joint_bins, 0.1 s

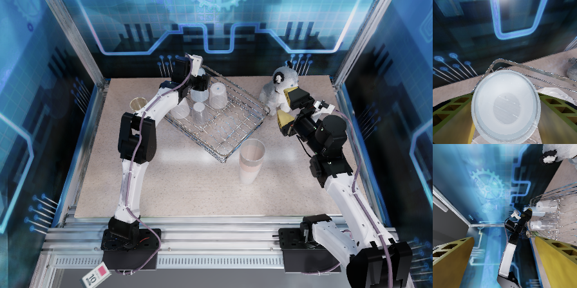R joints 8 53 40 13 -20 90, 333 -195 344, 87 49 0, 0 0 -100, 93. L joints -19 137 117 -12 0 -1, 632 88 154, 80 -28 -54, -33 -94 0, 69. Camera -173 3 961, 51 1 -86, 0 -100 -1

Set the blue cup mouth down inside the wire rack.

128 128 128 128 128 128 255 128 128 127 129 128 128 232
